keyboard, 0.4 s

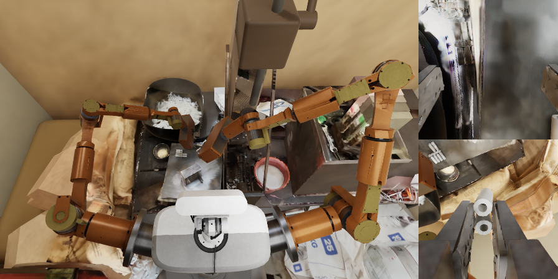R -22 805 432, -52 85 9, -39 -14 -91, 8. L -73 1141 658, 29 96 -1, -4 1 -100, 56. Camera 1286, 1 86 51, 100 -1 0

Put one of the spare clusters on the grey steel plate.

R> x8 L> d75 f16 w45 x1
